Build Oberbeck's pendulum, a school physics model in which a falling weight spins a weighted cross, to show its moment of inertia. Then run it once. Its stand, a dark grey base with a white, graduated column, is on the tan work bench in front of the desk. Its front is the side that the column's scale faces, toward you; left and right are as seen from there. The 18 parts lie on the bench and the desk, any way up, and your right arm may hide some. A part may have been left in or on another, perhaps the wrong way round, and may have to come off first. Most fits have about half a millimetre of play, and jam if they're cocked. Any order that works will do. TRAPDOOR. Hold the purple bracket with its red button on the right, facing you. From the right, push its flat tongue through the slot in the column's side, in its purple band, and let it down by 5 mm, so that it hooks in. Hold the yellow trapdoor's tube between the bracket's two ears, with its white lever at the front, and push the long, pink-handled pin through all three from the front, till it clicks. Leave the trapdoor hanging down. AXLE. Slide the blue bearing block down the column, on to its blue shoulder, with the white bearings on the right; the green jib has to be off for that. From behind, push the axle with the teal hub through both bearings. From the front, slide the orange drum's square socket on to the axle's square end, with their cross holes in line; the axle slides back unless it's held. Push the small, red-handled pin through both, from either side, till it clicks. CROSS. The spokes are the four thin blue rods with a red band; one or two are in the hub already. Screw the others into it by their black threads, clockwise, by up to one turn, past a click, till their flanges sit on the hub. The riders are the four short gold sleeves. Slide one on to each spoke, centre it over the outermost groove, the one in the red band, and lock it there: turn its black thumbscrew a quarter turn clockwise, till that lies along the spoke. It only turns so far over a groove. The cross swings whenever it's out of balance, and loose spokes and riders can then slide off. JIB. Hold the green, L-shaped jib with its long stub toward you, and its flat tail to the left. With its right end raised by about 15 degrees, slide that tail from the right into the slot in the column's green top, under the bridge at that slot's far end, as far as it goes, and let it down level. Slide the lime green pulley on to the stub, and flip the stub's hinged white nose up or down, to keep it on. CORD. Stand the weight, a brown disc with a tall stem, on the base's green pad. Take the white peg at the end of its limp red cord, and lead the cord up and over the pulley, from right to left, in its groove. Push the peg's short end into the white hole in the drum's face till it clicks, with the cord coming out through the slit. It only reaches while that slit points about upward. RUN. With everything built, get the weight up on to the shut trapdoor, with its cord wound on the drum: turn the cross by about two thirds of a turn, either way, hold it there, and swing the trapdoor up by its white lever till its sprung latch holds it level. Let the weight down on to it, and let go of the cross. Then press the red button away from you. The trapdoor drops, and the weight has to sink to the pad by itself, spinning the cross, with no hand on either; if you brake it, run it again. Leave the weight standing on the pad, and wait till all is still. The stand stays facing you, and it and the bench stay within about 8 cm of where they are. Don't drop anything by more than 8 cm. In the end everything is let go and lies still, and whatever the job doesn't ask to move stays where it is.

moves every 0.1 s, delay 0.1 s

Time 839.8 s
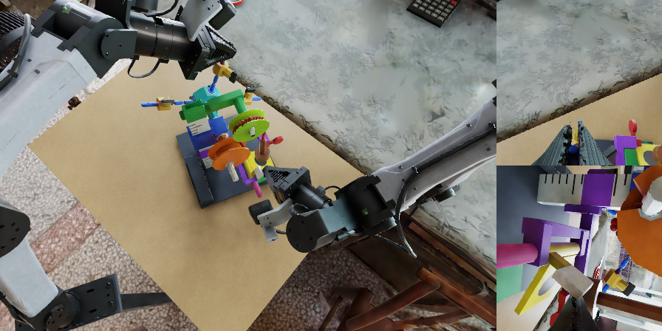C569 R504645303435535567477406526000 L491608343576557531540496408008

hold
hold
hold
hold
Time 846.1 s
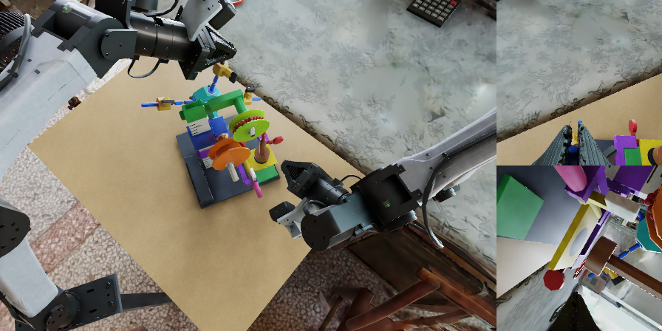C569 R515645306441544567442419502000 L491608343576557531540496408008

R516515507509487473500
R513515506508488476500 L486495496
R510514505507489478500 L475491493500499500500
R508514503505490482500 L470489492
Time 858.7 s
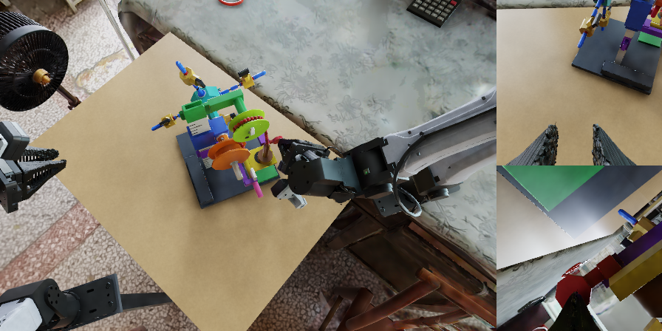C569 R513653322448551568422439486000 L418617297557560556571498430026

R499500508502500501500
R499499509502501501500
R498497509502501502500
R498496509
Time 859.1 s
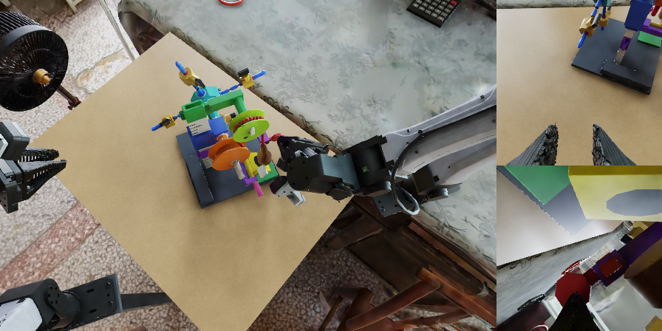C569 R512652323448550569422439487000 L418617297557560556571498430026

R497495509502501502500
R496494509502501502500
R496494510502502503500
R496493511502502503500
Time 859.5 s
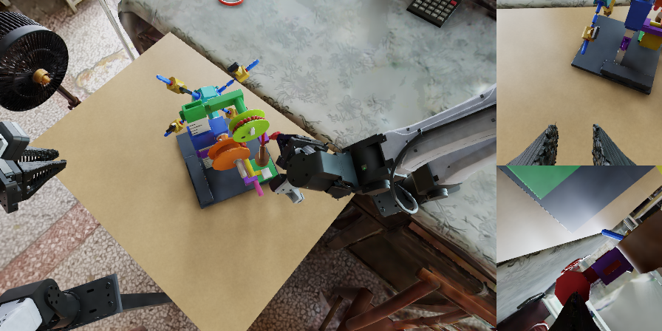C569 R512652324449550570422439486000 L418617297557560556571498430026

R500498508500501502500
R505504504499500500500
R505506497498498499500
R505507492497497498500
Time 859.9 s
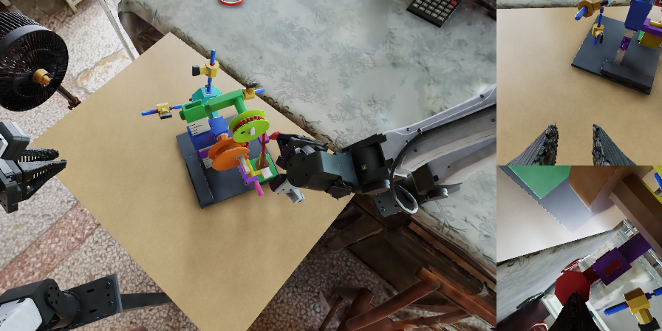C569 R512652324449550570422439486000 L418617297557560556571498430026

R505508488497496498500
R506508487497496498500
R506508487497497498500
R507507488497497499500
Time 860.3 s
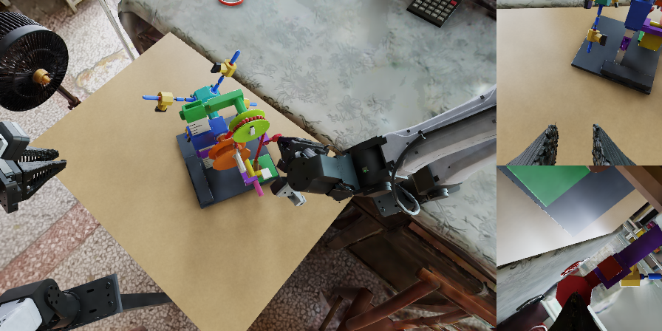C569 R512653322448551568421440485000 L418617297557560556571498430026

R507506488498498500500
R506504491
R507505492498498499500
R509506493
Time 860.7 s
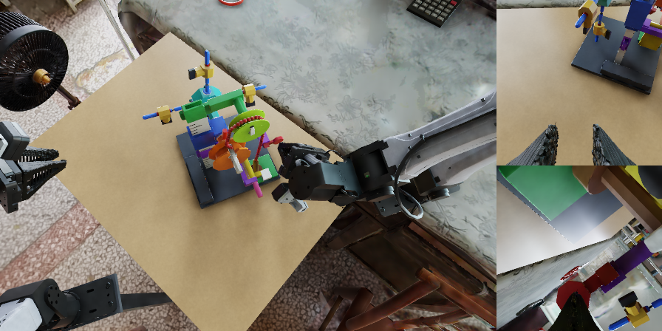C569 R513654319447552567422439485000 L418617297557560556571498430026

R508506493
R507505494
R507504497
R507503498
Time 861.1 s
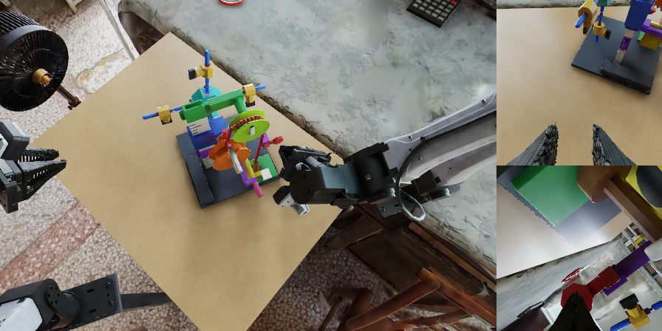C569 R513654318447553566422439486000 L418617297557560556571498430026

R507503498
R506503499
R505502500
R503501500
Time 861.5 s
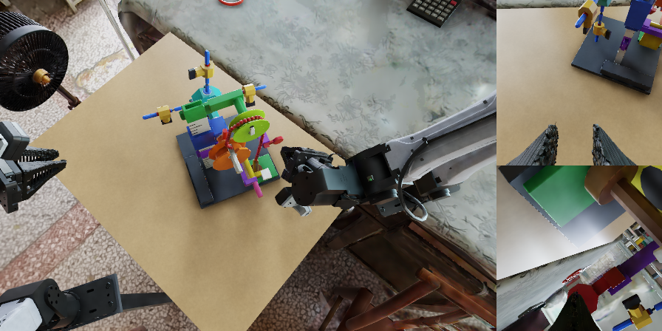C569 R515655317447554566421440485000 L418617297557560556571498430026

hold
hold
hold
hold
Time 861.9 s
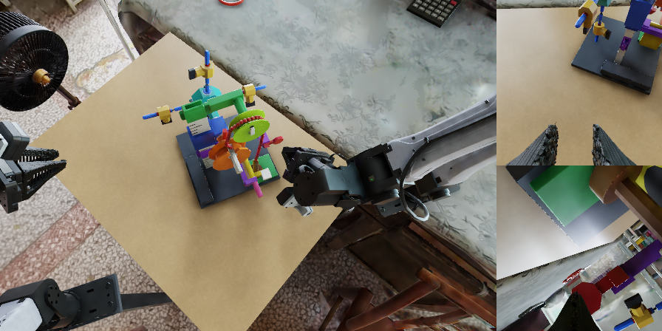C569 R515655317447554566421440485000 L418617297557560556571498430026

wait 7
R499495498
R499491497500501502500
R503489494
R505487491500502501500
R508486491
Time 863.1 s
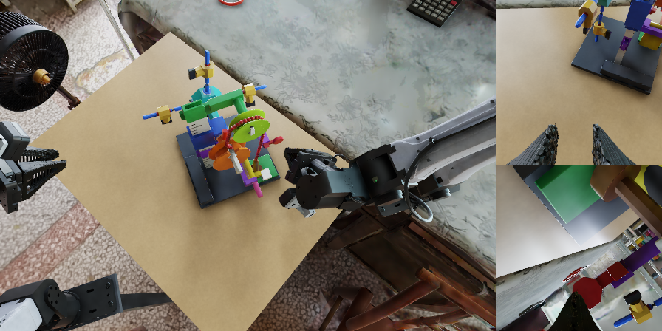C569 R516654316447553566421440485000 L418617297557560556571498430026

R510485491500501499500
R514479496500501499540
R519474500500501499540
R526467505500501500540
